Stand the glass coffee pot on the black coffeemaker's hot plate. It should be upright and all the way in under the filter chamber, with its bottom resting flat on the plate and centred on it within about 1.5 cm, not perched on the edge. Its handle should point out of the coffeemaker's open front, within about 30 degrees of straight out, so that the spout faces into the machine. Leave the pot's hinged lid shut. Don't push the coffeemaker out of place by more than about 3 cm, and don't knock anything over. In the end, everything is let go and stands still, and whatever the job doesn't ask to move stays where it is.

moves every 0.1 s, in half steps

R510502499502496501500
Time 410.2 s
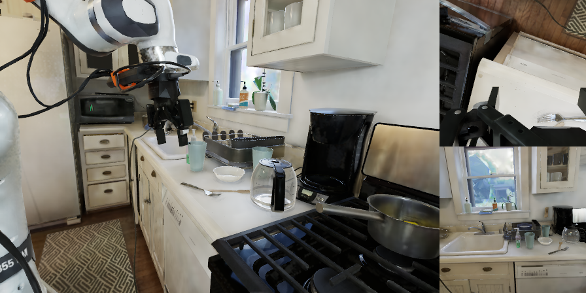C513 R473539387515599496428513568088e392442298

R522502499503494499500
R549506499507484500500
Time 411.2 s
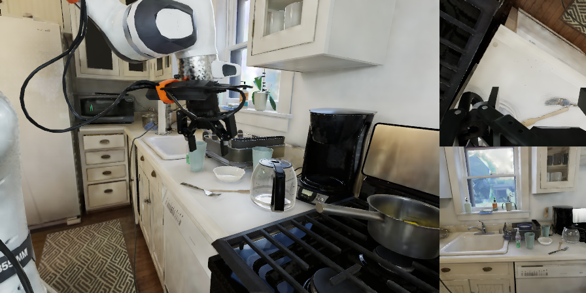C513 R497543385514598514413505549088e404438303

R611512508513466498500
R608512514514466499500
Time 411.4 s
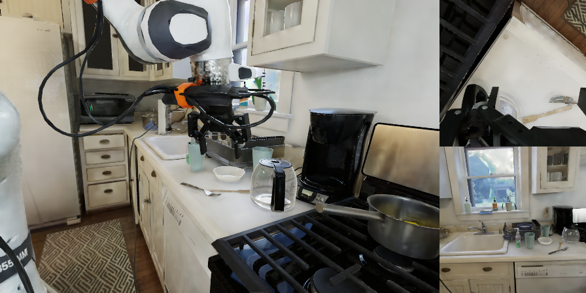C513 R504544385513598518409504542088e409437305

R610512515514468499500
R611512513514468499500
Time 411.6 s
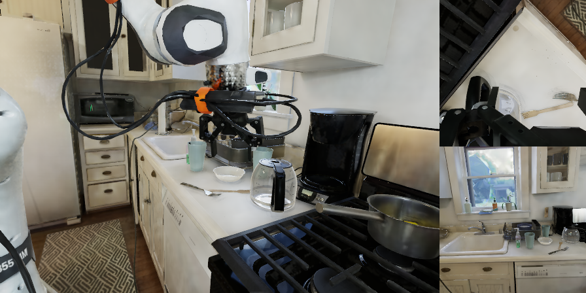C513 R509544385511597522407503537088e413436306

R614512512515468498500
R617512512514468497500
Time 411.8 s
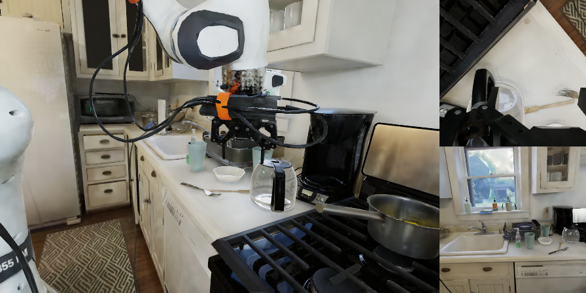C513 R518546385508596528404500528088e420435311

R618512510514468497500
R618510510512468496500
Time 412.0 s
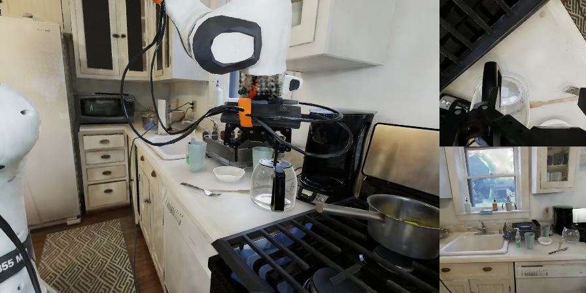C513 R525547385506594533402499521088e426435315

R610510507510468494500
R588506508507474497500
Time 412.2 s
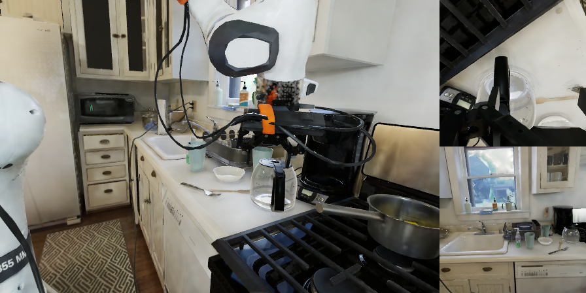C513 R532548384504593537401499514088e430435322

R578504510505478496500
R567504510504480498500
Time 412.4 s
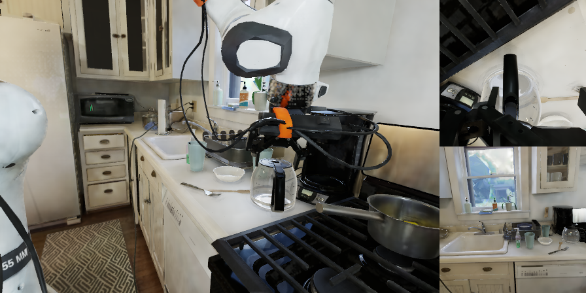C513 R537548385503592539400499509088e433436329

R560502508504482498500
R555502505502484497500
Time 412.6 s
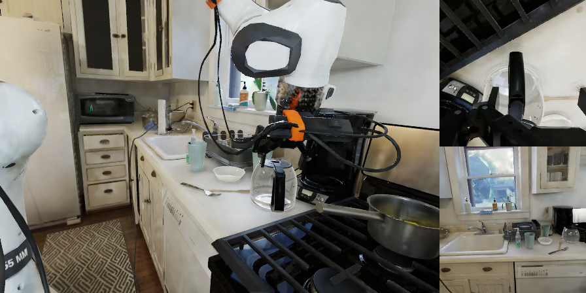C513 R539549385502592540400499506088e435437333

R547502503502488497500
R541500501504490498500
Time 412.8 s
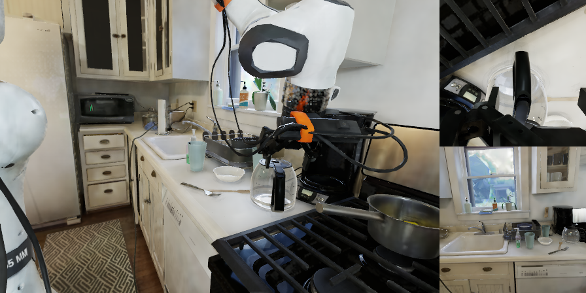C513 R542549386501592540400500503088e437438339

R531498500503492499500
R529496499503492499500
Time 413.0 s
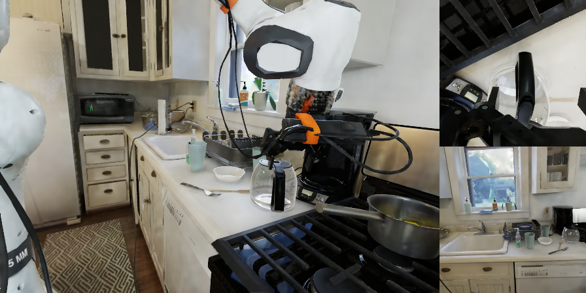C513 R544550385500592540400500501088e438439341

R528496500504492498500
R529496501505492499500
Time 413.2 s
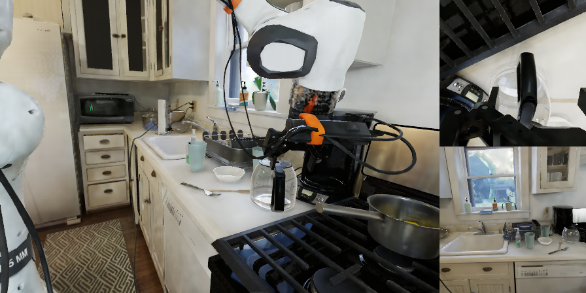C513 R545550385500592540400500500088e439440343

R528496503505492499500
R523496504505494499500
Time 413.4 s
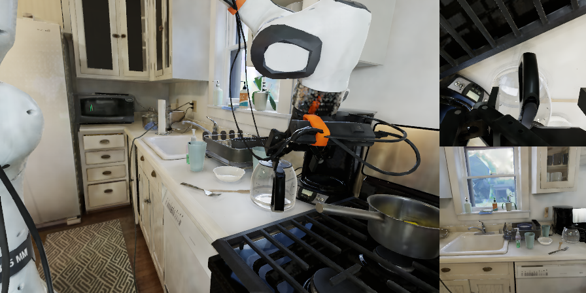C513 R546550385499591541400500499088e440440344

R517496506
R512494507
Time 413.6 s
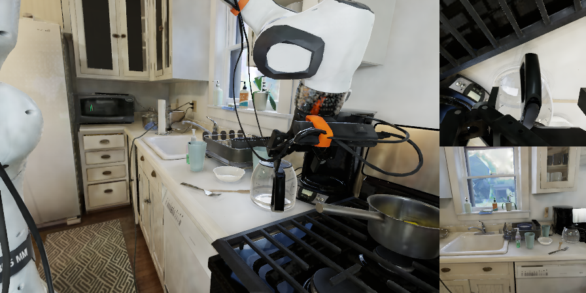C513 R547550385499591541400500498088e441441345

R510494506
R510492506
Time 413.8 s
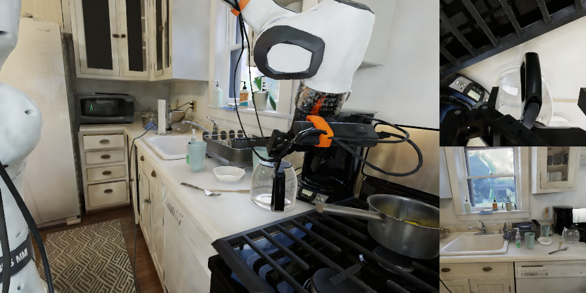C513 R547550385499591542400500498088e441441345

R508494502
R506496501
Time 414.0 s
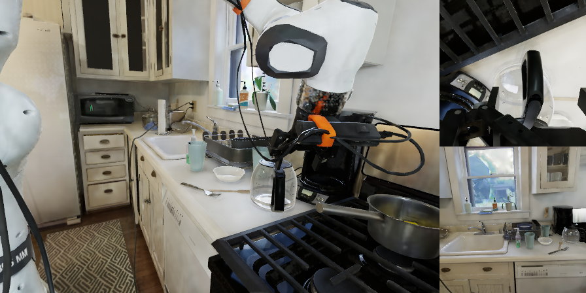C513 R548549385499591542400500497088e441441345

hold
hold
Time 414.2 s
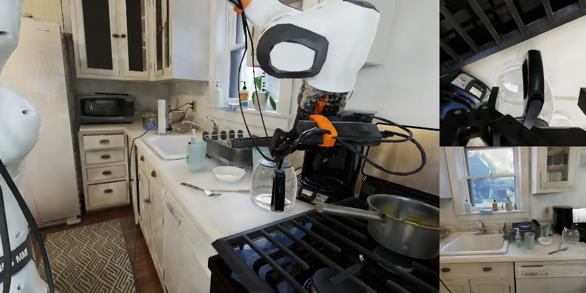C513 R549549385499590543400501497088e441441345

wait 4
R496506507500504500500
R491512515500506500500
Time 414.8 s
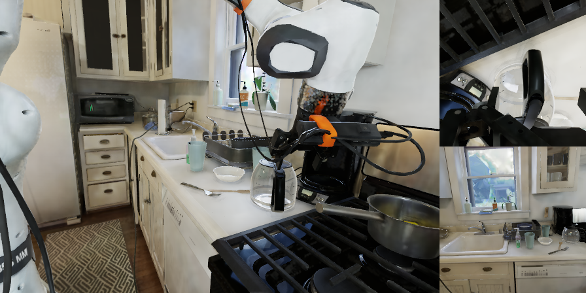C513 R548549386499590543400500497088e442441346

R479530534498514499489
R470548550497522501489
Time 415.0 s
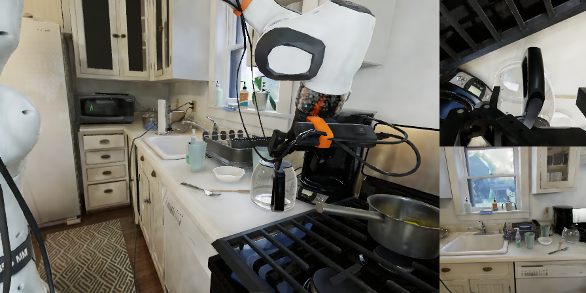C513 R548550387499590543400500497085e442441346

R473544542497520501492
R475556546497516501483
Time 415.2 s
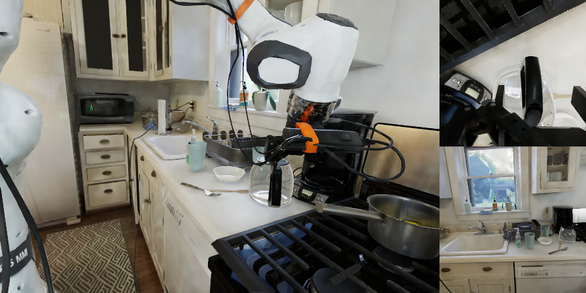C513 R545554392500590543400499502076e441441348

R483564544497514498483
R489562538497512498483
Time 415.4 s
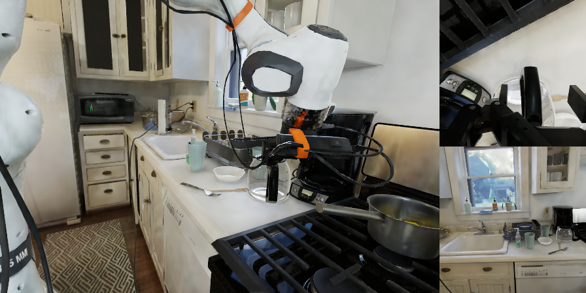C513 R544558396501590544400499505065e441442350

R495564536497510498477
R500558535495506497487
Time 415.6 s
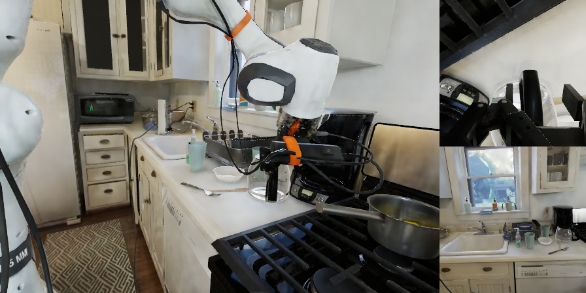C513 R543561398501590543400498506059e442444353

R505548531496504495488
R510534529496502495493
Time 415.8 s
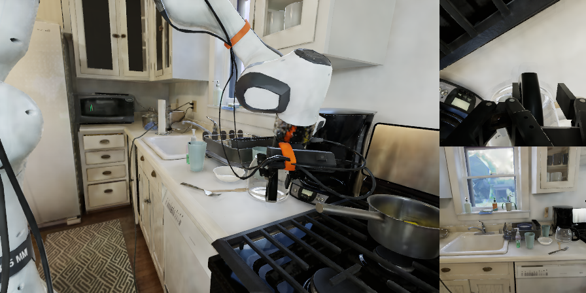C513 R542566402501590543400498507046e443445356

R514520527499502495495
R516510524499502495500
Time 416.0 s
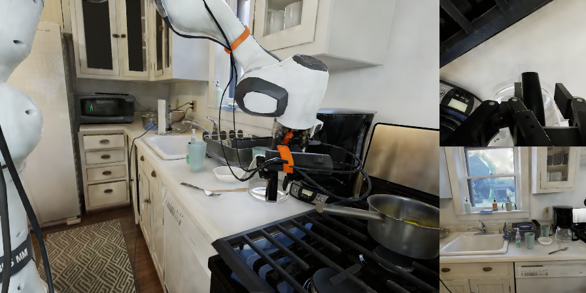C513 R543568404501590543400498507042e444447358

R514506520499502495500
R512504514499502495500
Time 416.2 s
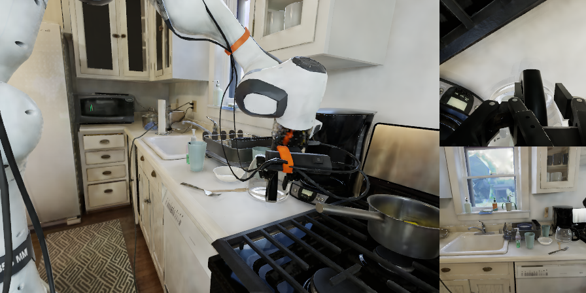C513 R543569406501590543400498507042e444447359

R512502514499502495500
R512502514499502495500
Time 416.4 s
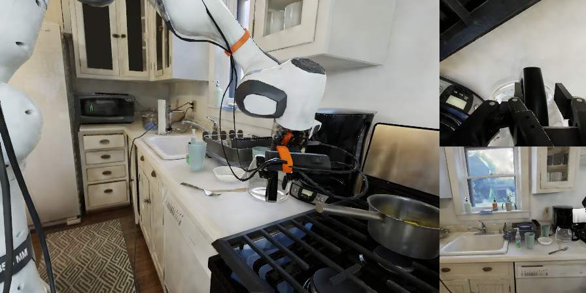C513 R543569407501590543400498507042e444448360

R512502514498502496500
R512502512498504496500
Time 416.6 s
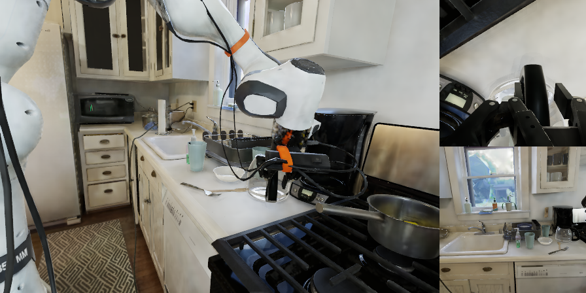C513 R543569409501590543400499506042e445448361

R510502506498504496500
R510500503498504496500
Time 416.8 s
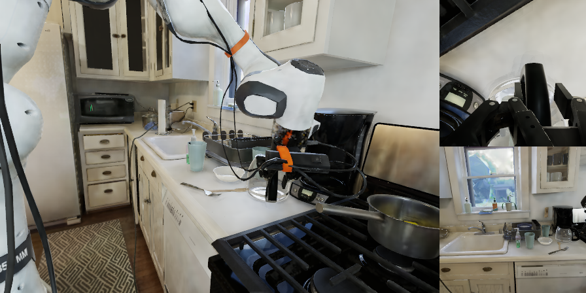C513 R543569409501590543400499506042e445448361

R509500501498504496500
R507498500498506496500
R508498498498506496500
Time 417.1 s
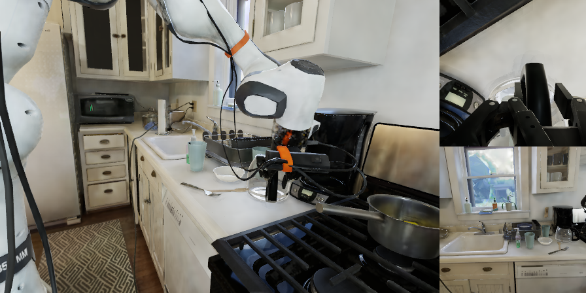C513 R544569409502590543400499506042e445449361

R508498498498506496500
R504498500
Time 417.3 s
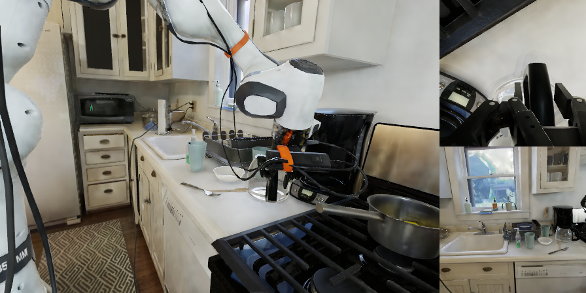C513 R545569409503591542400500507042e445449361

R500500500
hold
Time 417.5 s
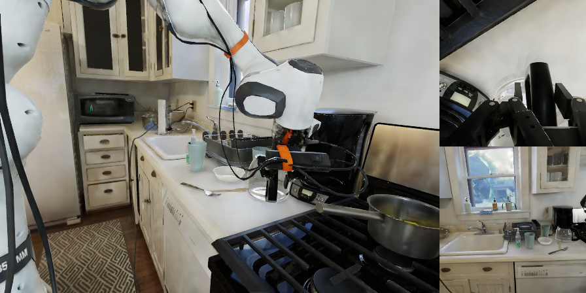C513 R545569409504591542400501508042e445449361

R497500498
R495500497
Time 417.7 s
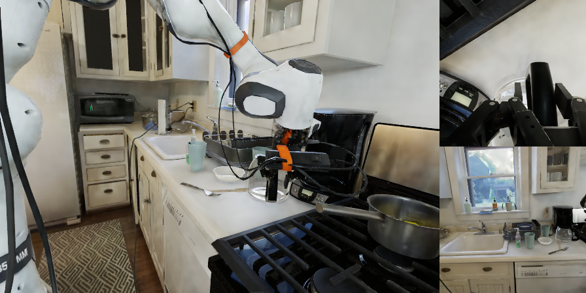C513 R545569409504591542400501509042e445449361

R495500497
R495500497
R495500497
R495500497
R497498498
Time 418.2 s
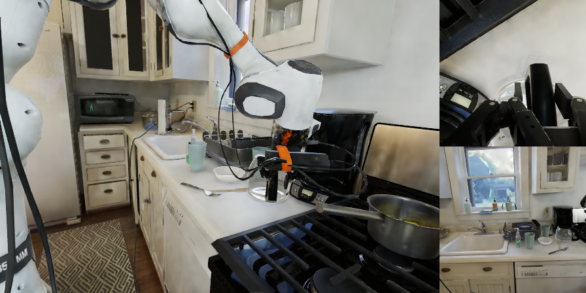C513 R545569409504591542400500509042e445449361

R496498500
R497496501
R497496501
R492496509500500500508
R484494519500500500508
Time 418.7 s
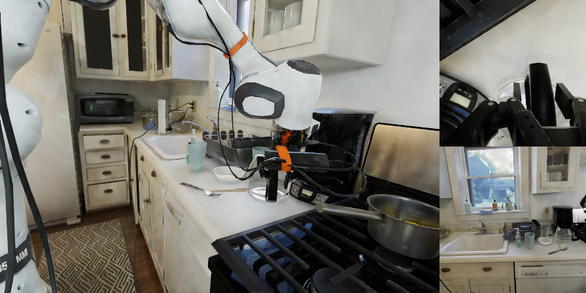C513 R545569409504591542400501509044e444449362

R486494536
R488496547
